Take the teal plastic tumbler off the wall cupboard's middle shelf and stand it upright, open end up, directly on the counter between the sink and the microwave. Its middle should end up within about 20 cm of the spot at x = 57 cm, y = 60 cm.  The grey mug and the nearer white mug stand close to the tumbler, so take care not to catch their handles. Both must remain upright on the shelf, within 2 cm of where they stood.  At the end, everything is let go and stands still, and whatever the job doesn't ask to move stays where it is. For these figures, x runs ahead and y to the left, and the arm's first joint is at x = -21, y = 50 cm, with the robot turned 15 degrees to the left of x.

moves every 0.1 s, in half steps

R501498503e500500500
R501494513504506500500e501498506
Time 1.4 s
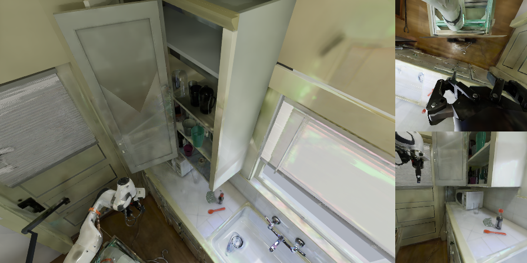C548 R398850381503599490418508556090e359789274

R504486527509514501500e502494511
R507478548515526503500e504490519
R512466567520536506500e505486529
R517454585525546509500e509482541
R526442600527554513500e512478551
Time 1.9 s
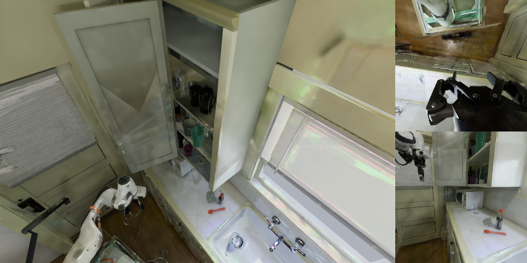C548 R399846390502600501429501570090e359788276

R533432614531562515500e517476559
R541422624535568520500e520474565
R550412632537574524500e525474568
R561404634539580528500e528474571
R573394638540584530500e533474574
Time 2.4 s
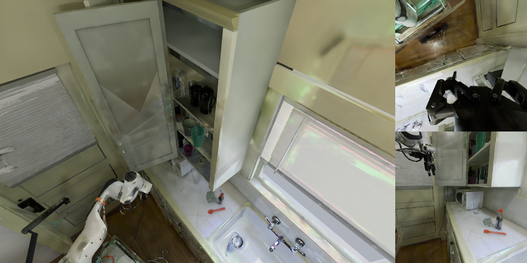C548 R407832411497597525467475591090e362784285

R585386638541588536500e538476574
R596380636543590540500e543478578
R609374630544592545500e545480577
R620370623545592548500e551482576
R630366612546592554500e555484574
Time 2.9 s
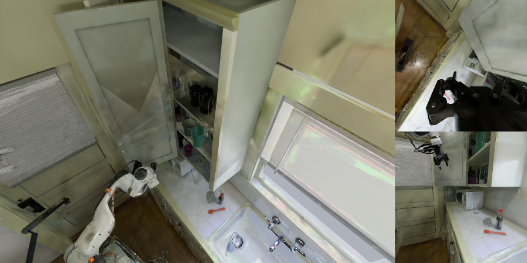C548 R426810433499584554529449581090e368781296

R639364602547588556500e559488571
R645364589549586560500e560490570
R652366574551582561500e562494566
R655370562551578561500e562496562
R655374548551572561500e565498558
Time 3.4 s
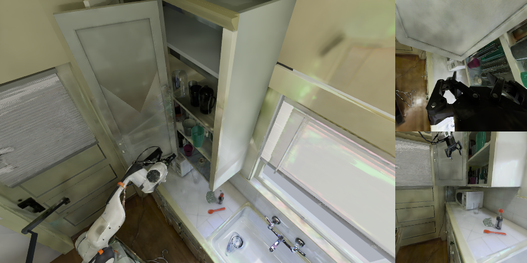C548 R451789446508566574576448538090e375779306

R651380536549566560500e565502554
R647388523547560559500e564504548
R641396515547556556500e562504545
R630404508545548553500e558506540
R618414502543542547500e552506534
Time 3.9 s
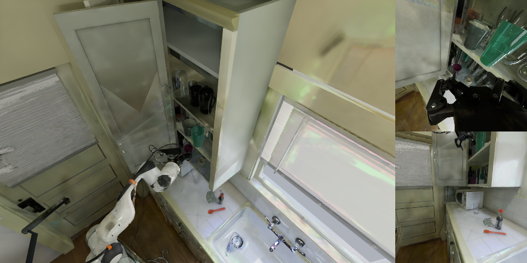C548 R477770448521547585596474491090e384780313

R601426499538536541500e547506530
R586438496532528535500e541506524
R566450497528522527500e533506519
R548462500520514520500e525504516
R529474502515508514500e518504512
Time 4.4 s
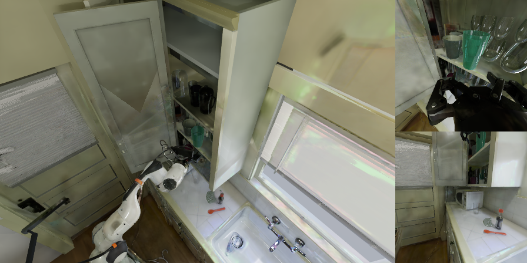C548 R492761446530536588595496470090e390780316

R518482505509504508500
R513486506507502507500
R509488508506502506500
R507488507507502504500
R507488507507502504500
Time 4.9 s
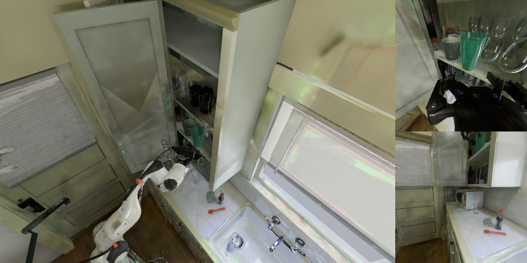C548 R493760446530535589595498469090e391781316

R508490505
R507494504
R503498502
hold
hold
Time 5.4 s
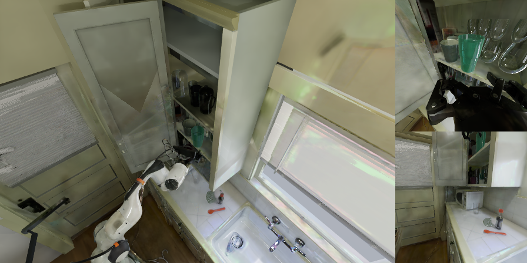C548 R494759447530534589595500468090e392781317

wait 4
R506502513
R512504529
R521504549
R528508563
R533510574
R533508574
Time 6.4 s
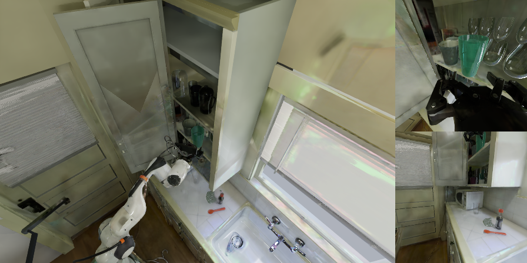C548 R496760454529533590595502468090e397783322

R526504560
R523500553
R518498545
R514498540
R512500536
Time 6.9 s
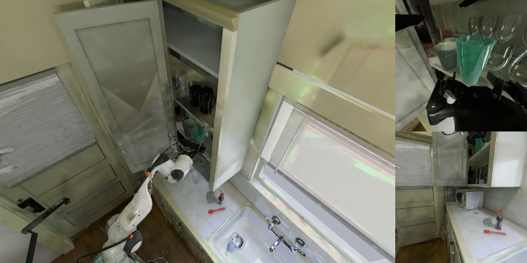C548 R499761462529533590595502468090e404786328

R511502531
R510502528
R510502528
R508502529
R508504529
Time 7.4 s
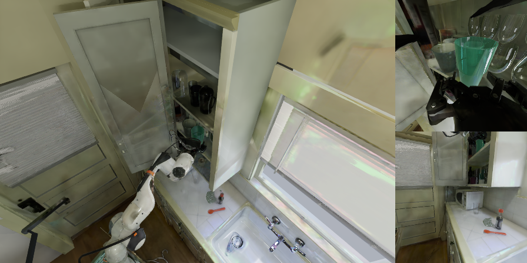C548 R501761466529533590595502468090e407788331

R506504523
R504504517
R501502513
R501502510495500497500
R499502509495500497500
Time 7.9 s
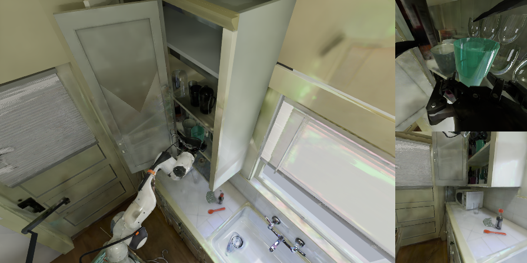C548 R502761467529532590595502468090e408789332

R499504509495500497500
R497506508
R500506504
R500504500
R502502497
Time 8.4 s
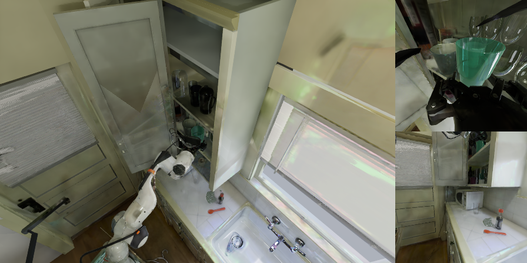C548 R502761469530533589595500468090e409790333

R500502496
hold
hold
hold
hold
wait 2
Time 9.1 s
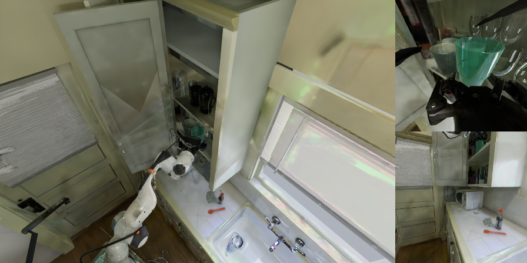C548 R502761469530534589595500469090e409790333

R498500499500500500460
R498500499500500500460
R498500499500500500460
R498500499500500500460
R498500499500500500460
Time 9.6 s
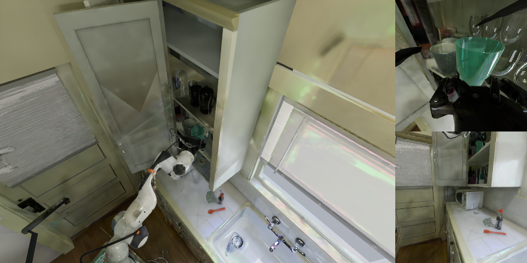C548 R502761469530534589595500469072e409790333

R498500499500500500460
R498500499500500500460
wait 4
R497484493
R496468488
R487462461
R479460437
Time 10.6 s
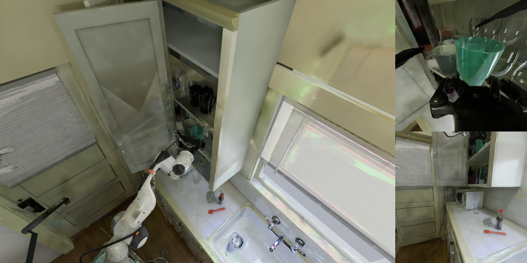C548 R501758467530534589595500469072e408789332

R478468431
R471478417
R467488407
R464496405
R464500405
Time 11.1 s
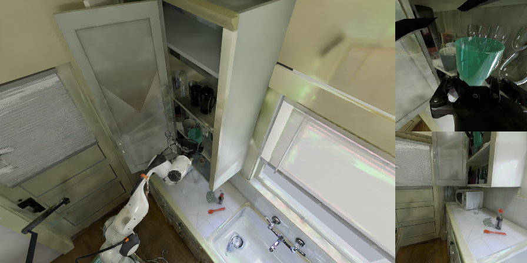C548 R498752455530533589595501468072e401784324

R464504415
R468506427
R473508439
R478510450
R484510466
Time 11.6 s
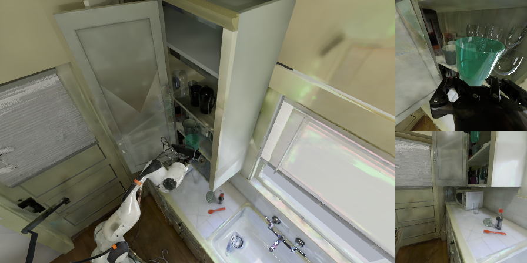C548 R493750441530534589595501467072e391781316

R487510472
R488508478
R490506479
R489502476
R489500476
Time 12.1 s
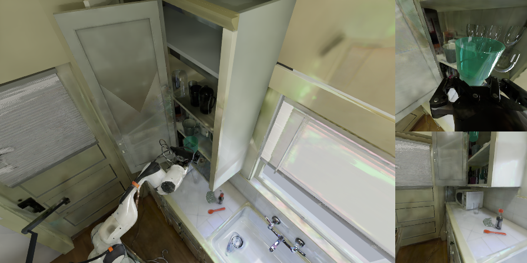C548 R492751438530535589594501467072e388780314

R489500476
R490502482
R493504488
R494504494
R495504497
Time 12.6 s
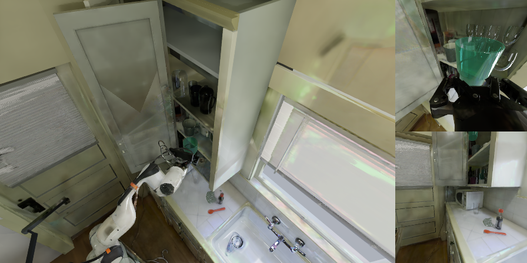C548 R491750435530535589594501467072e387780312

R497504498
R497502498
R497502498
hold
R496500502
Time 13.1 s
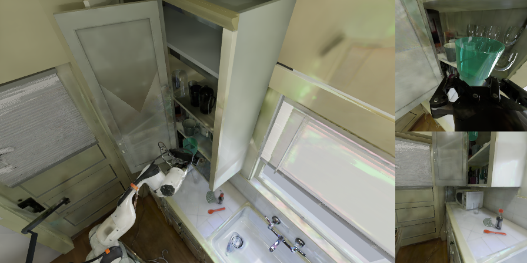C548 R491751435530534589595500468072e386780312

R496500502
hold
hold
hold
hold
R502518501
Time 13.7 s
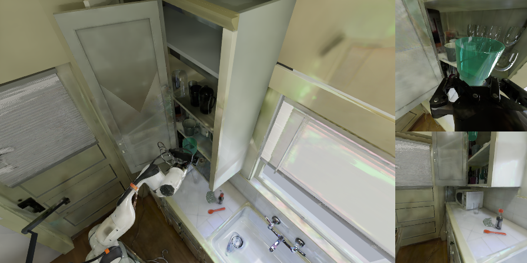C548 R490751435529534589595500469072e385780312

R501536503
R501558503
R502570501
R500576500
R497578501
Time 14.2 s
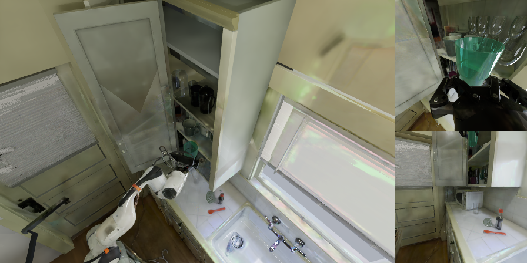C548 R491761436528535590595501470072e384779311

R496578500
R493576500
R493576500
R493574500
R493574500
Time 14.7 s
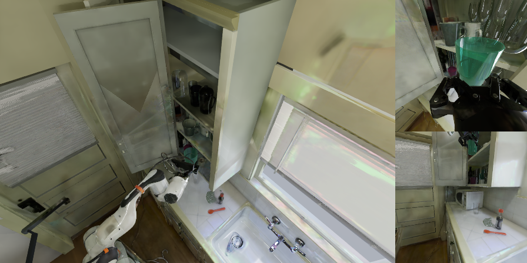C548 R490778436528535589595501470072e381779309

R493574500
R493572500
R493572500
R494570498
R494570498
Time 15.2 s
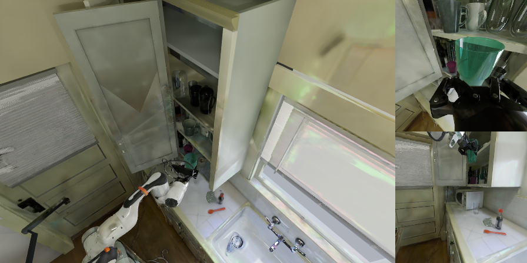C548 R490792436528535589595501469072e380779308

R494570498
R496570500
R494570501
R496568502
R498570503
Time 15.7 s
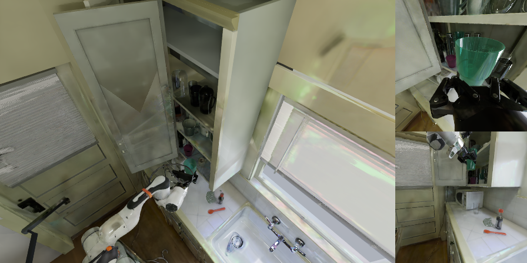C548 R489808436529534590595501469072e380779308

R498570506
R502572508
R503574509
R505574510
R504574512
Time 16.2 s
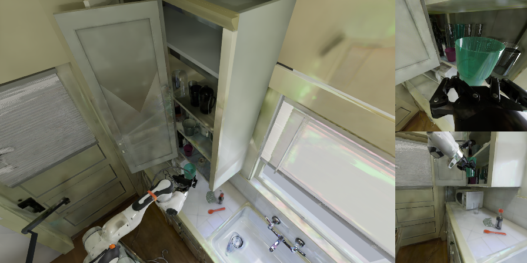C548 R488823436529534590595501469072e382779309

R504574512
R504574512
R504576512
R504576512
R503576514
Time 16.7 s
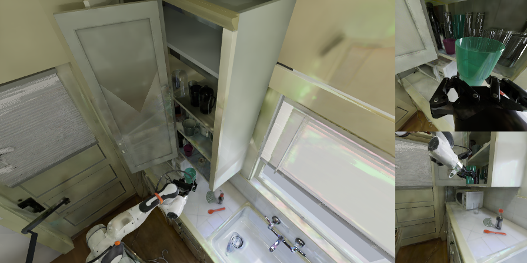C548 R488838436529533590595501468072e385780312

R503576514
R502576516
R500576514
R499576516
R499574516
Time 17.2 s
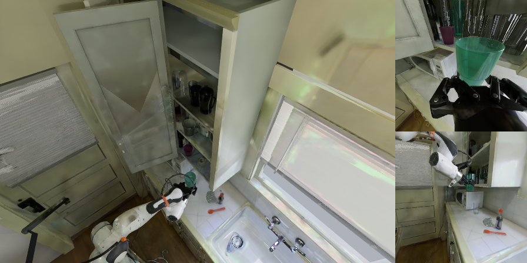C548 R488853436531534589594501467072e390780316

R499574516
R501574517
R502576518
R505576518
R507578519
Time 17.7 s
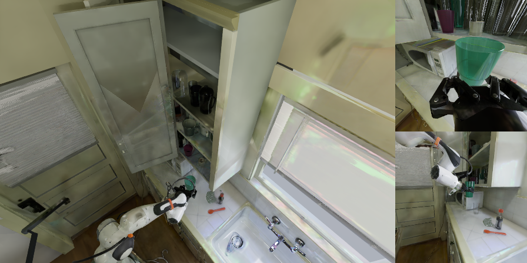C548 R487868437531534589594501467072e396782320

R509578520
R510578521
R512580522
R514580523
R516578527
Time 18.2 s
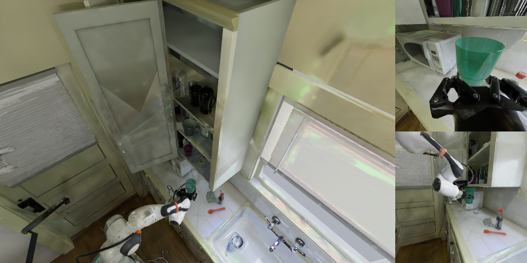C548 R488882438530534589595501468072e403785326

R519578529
R522578533
R526578538
R527580539
R529580540
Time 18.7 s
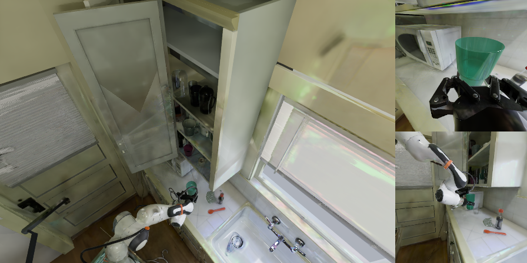C548 R490896440530534589595501468072e411790332

R527582539
R526584538
R522586536
R519588534
R515584531
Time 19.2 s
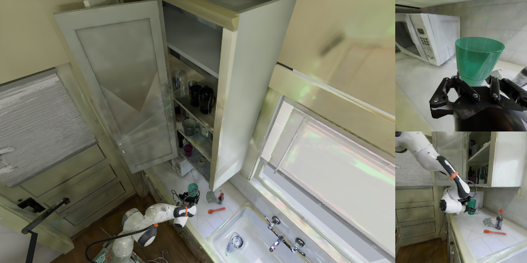C548 R492910443530534589594501467072e419797338

R512566529
R510558525
R508548524
R506544523
R505540522
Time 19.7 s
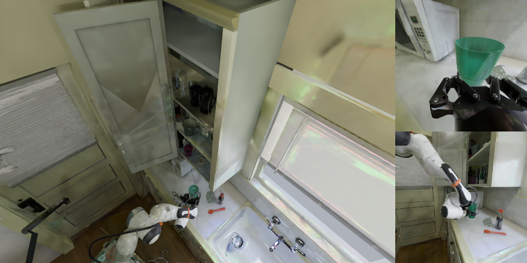C548 R494919443531534589594501467072e424802342

R503536521
R501534520
R501532520
R500532519
R500532519
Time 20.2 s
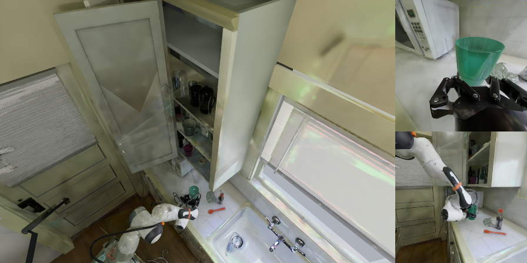C548 R494923444531534589594501467072e426804343

R500528519
R500522519498494499490
R499516521498494499490
R499512521498494499490
R497512519498494499490
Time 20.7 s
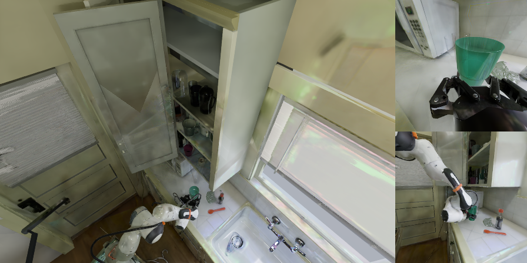C548 R494925444531533589594501467072e427806344

R497512519497494498490
R496514517498494499490
R495512511
R496508507
hold
